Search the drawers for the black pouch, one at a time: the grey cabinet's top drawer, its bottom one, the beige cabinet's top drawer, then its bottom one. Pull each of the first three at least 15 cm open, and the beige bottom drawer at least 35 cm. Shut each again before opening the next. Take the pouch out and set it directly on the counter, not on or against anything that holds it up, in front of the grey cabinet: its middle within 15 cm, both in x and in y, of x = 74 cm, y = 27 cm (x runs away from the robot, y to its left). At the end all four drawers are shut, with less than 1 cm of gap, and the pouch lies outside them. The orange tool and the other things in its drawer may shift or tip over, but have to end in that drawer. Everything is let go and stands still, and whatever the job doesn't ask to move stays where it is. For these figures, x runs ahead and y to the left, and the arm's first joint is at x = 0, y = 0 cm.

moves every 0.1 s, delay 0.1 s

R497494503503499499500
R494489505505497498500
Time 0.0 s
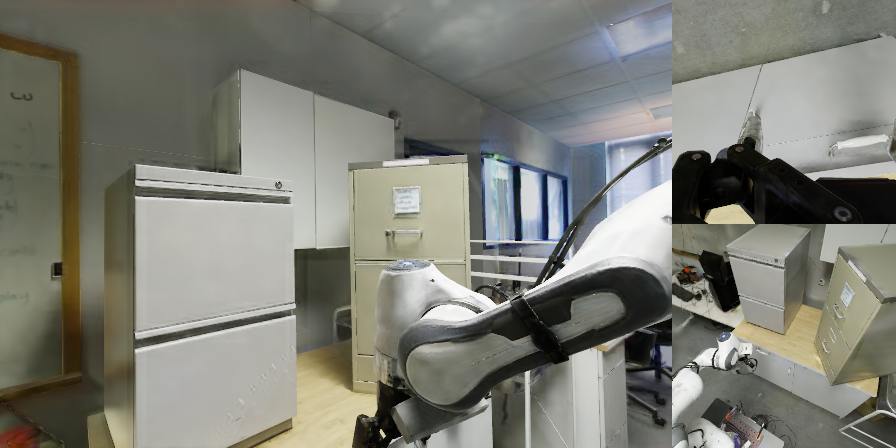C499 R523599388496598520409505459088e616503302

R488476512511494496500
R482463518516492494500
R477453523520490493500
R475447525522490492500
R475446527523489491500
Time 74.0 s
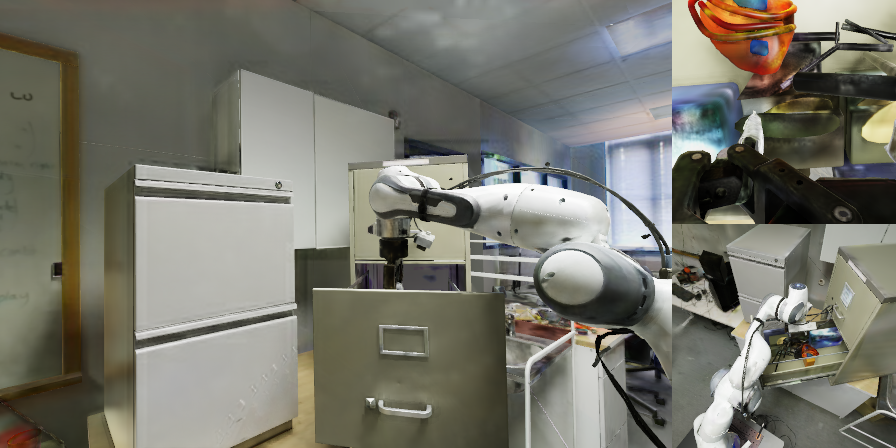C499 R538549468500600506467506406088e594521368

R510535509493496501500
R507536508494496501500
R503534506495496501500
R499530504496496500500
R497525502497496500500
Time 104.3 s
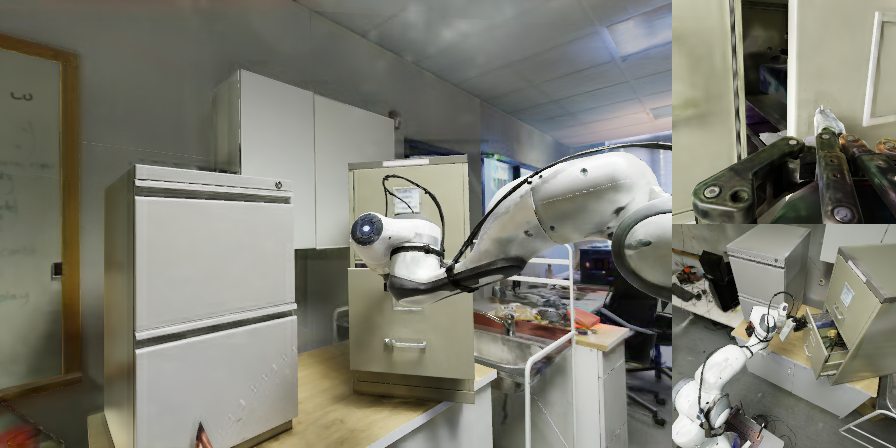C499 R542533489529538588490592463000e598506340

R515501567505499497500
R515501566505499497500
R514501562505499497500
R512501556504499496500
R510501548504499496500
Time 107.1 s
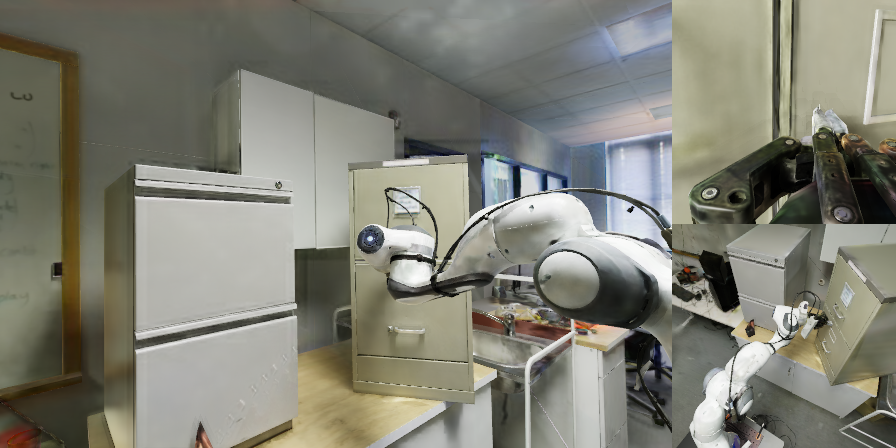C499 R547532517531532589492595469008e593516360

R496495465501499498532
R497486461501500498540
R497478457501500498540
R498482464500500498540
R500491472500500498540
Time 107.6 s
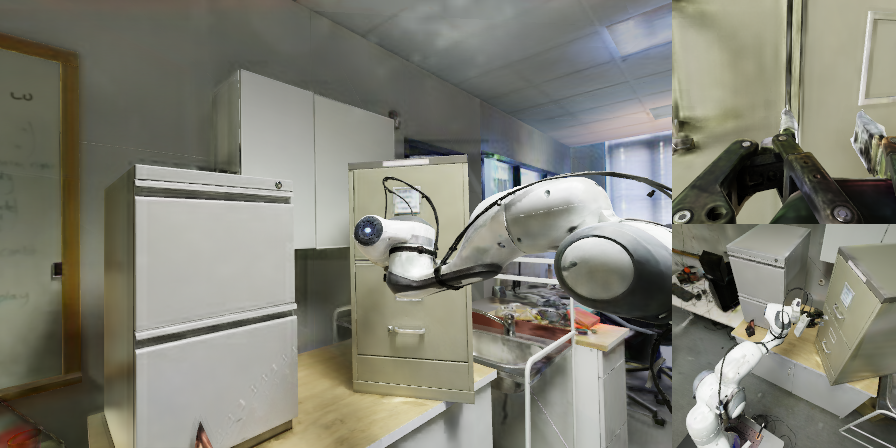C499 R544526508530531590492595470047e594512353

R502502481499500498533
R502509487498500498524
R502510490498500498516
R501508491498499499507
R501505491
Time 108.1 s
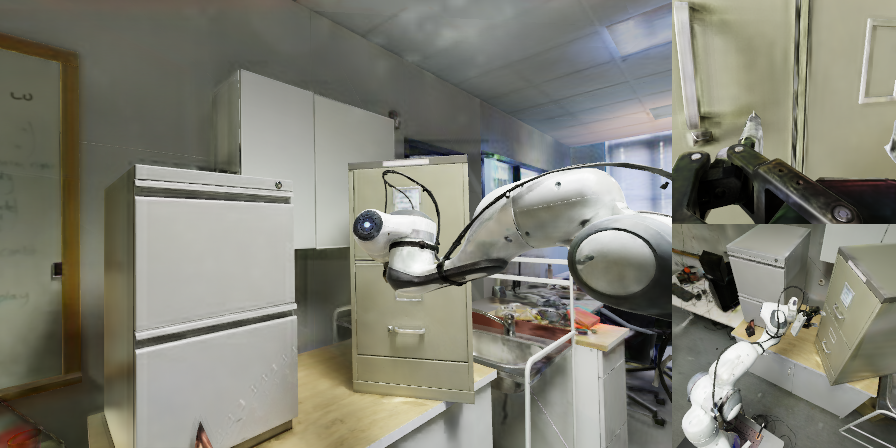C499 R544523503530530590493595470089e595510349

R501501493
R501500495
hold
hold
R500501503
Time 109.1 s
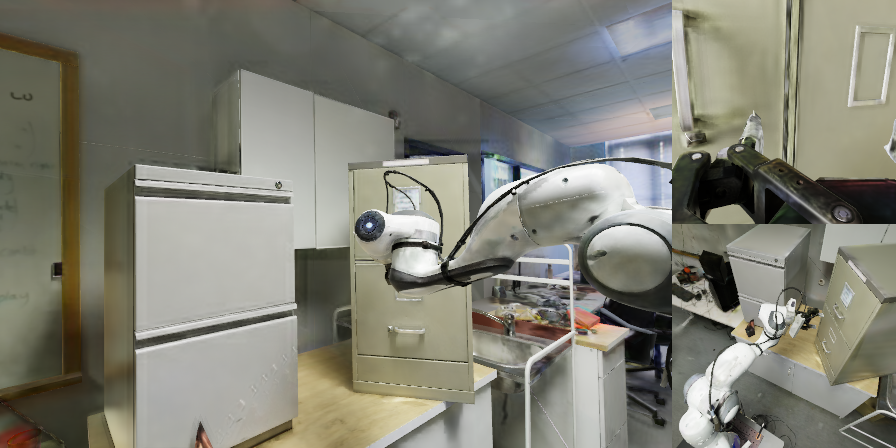C499 R545524501530531590493595469088e596508347

R498500503
R499500503
R499500502
R499500502
R499500502
R499500502
R499499502
R499499502
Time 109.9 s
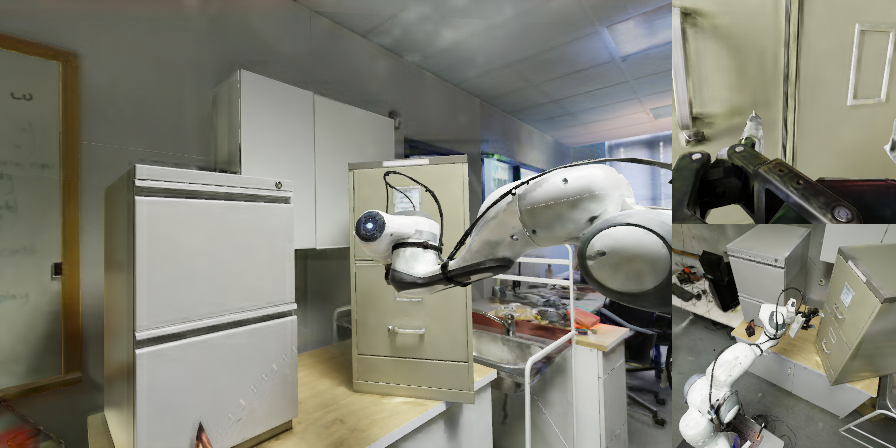C499 R544524501530531590493595469088e596508347

R499498502
R499498501
hold
hold
hold
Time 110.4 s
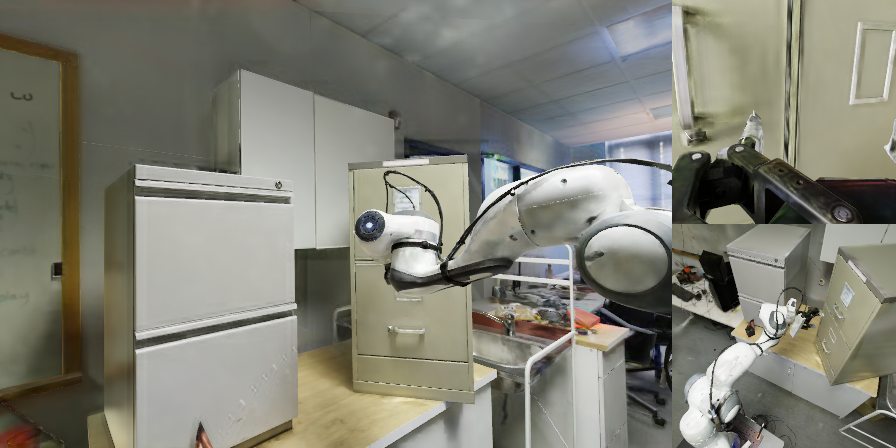C499 R544524501530531590493595469088e596509348

hold
hold
hold
hold
hold
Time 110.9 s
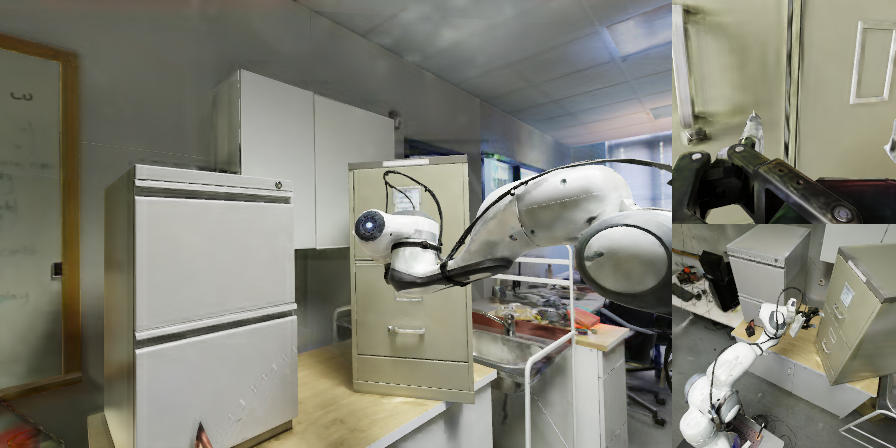C499 R544524501530531590493595469088e596509348

hold
hold
hold
hold
hold
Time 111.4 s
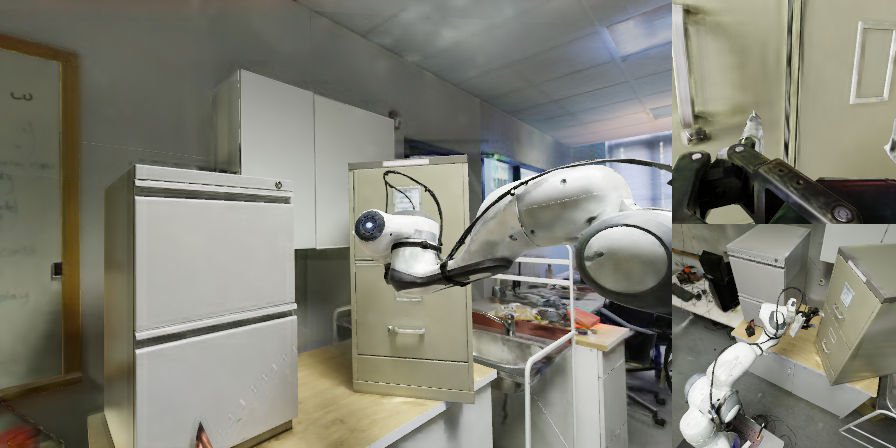C499 R544524501530531590493595469088e596509348

hold
hold
hold
hold
hold
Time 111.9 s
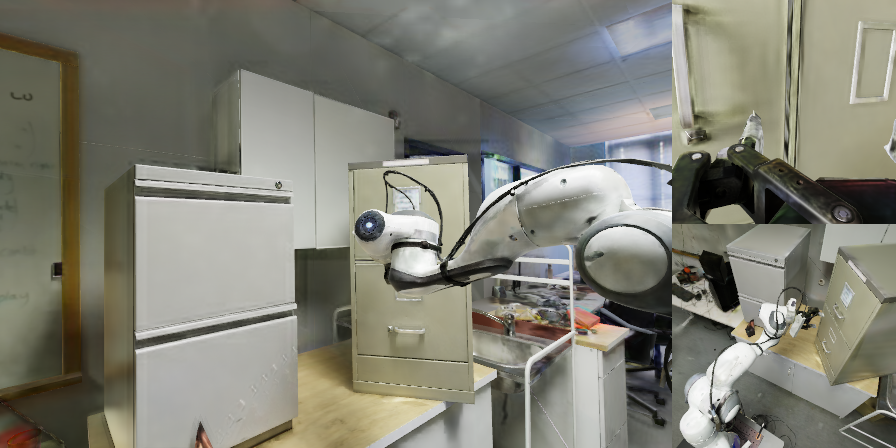C499 R544524501530531590493595469088e596509348

done
